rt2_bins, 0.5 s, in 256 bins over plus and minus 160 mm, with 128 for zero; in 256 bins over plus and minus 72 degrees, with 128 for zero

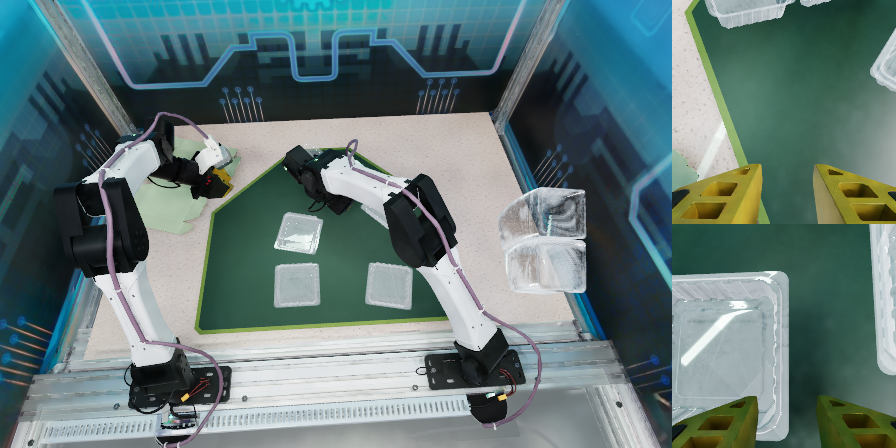R 440 -51 47, 46 -31 -83, -71 -69 -14, 29. L 454 232 105, 24 -66 -71, -94 -35 1, 27. Camera -136 -6 824, 53 -3 -85, -6 -100 0

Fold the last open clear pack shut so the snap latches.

0 138 122 112 128 127 128 173 128 128 128 128 128 128 179
